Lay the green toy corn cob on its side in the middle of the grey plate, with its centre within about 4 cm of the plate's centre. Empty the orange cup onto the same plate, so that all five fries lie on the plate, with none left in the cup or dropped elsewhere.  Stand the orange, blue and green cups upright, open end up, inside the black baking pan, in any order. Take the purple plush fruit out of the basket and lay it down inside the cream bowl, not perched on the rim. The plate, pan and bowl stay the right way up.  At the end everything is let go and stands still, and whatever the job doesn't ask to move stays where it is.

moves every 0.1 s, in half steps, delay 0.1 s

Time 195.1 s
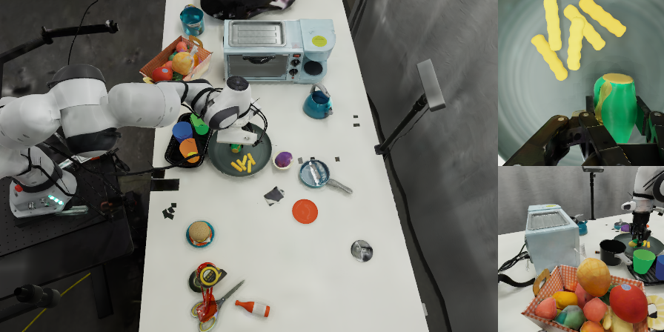C563 R486793422497600497400497509041e402666370

R525520507501502491490
R527514504501502491490
R525508505501500491490
R526504502502500493490
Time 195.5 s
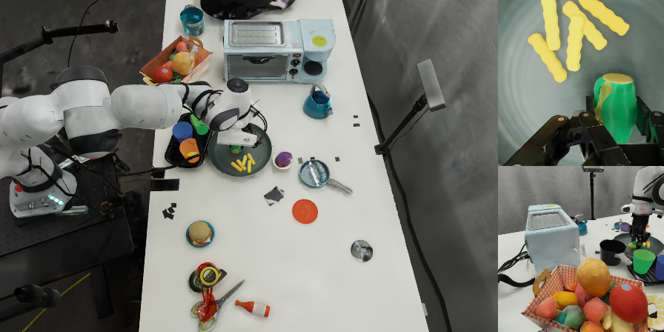C563 R486795422497600497400497509041e402668370

R524504503502500493490
R524504503502500493490
R520504502
R513504502
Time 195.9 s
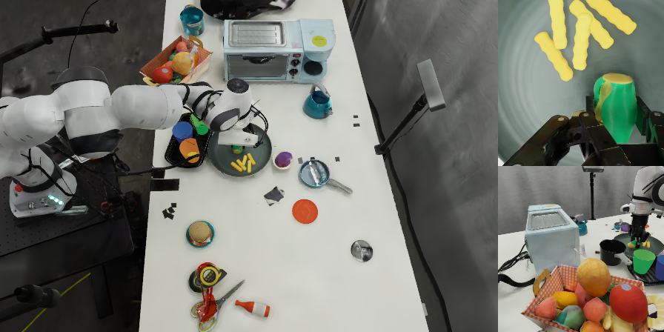C563 R488795422499600498400499509041e402668370

R507504502
R503504501
hold
hold
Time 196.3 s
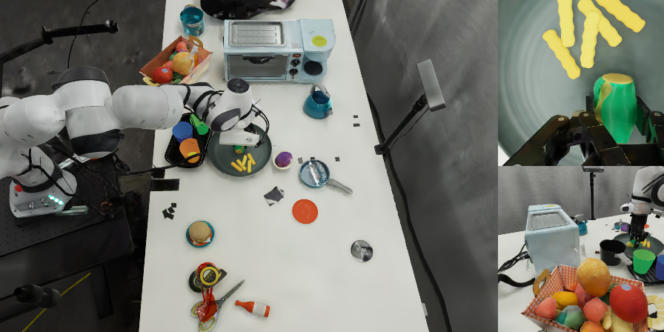C563 R490795423500600498400500509041e403669371

hold
R498504501500502500518
R498504501500502500518
R497504499500500500518
R498500501500500500512
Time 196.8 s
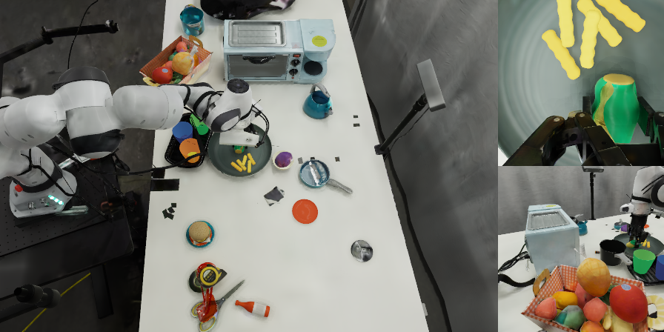C563 R490796423500600498400500509052e403669371

R500492500
R502488499
R502488499
R499488498
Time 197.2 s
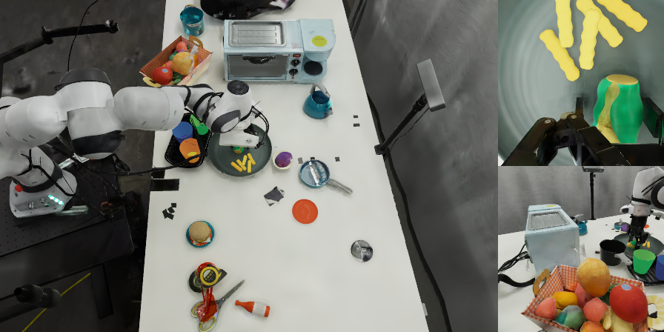C563 R490797423500600498400500509059e403670371

R497490499
R496492499
R494492500
R493494498
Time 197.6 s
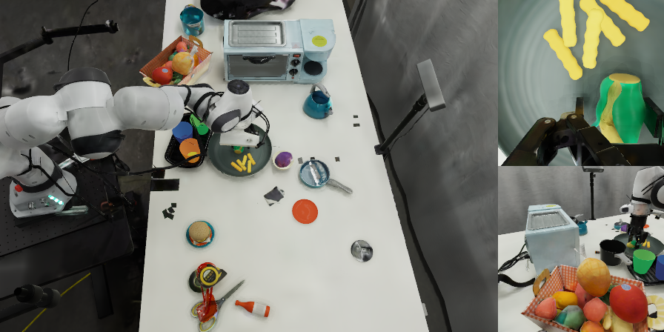C563 R490796423501600498400501509059e403669371

R493468498
R491442499
R489416497
R486398496
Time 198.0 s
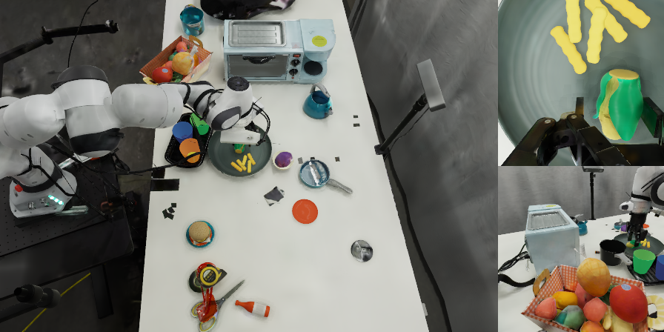C563 R492792424502600498400502508059e402667371

R481388493500502506500
R479382492500502506500
R476380491502500508500
R476378491502498508500
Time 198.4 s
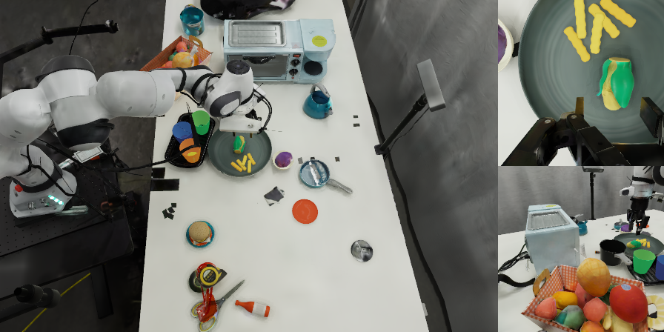C563 R493775424503600496401504510059e398659371

R476378491502496508500
R478378490502496508500
R479416492504496507500
R481454493504496507500
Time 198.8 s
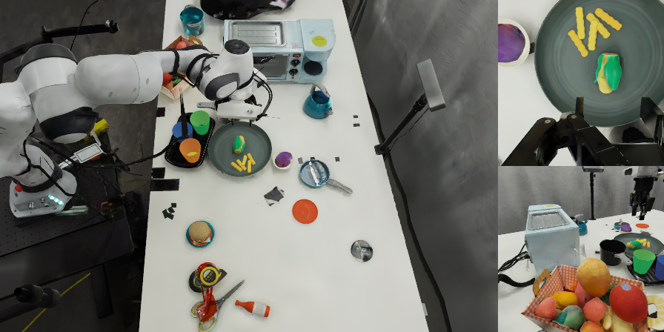C563 R492756424503600495401503511059e392651370

R484488495504496507500
R484506495505496509500
R484510497507496508500
R489508497506496506500
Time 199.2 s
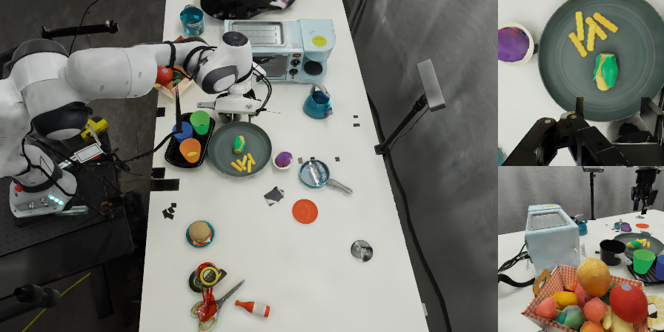C563 R491752423503600495401503511059e390648370

R493504498506496505500
R496502501
R497500503
R499500504
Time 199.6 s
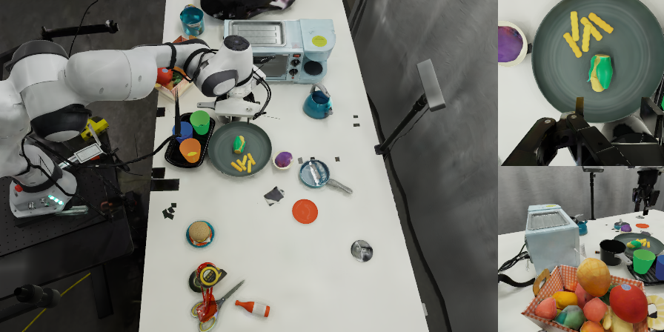C563 R490753422500600497400501509059e390648369

hold
hold
hold
hold
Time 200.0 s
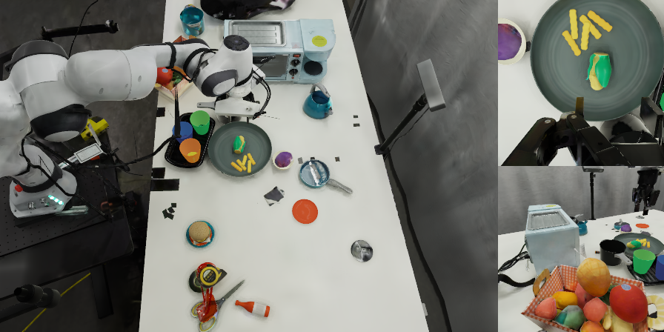C563 R489753423500600498400500509059e390648369

hold
hold
hold
hold
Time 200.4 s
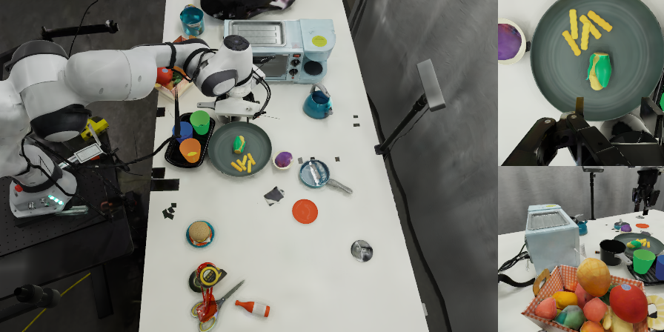C563 R489753423500600498400500509059e390648369

hold
hold
hold
hold
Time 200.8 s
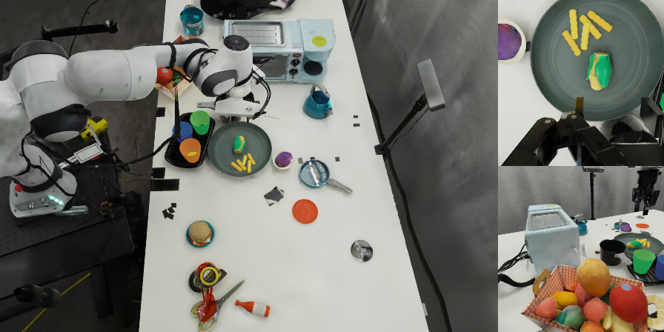C563 R489753423500600498400500509059e390648369

hold
hold
hold
hold
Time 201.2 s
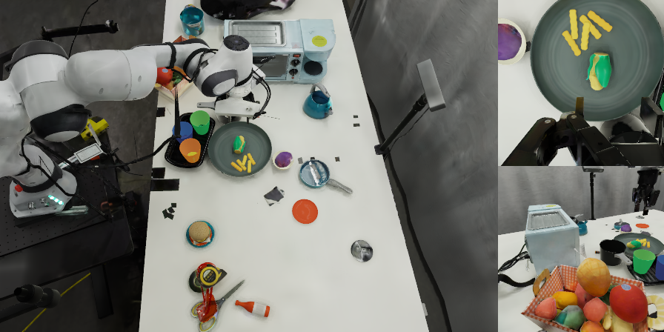C563 R489753423500600498400500509059e390648369

done
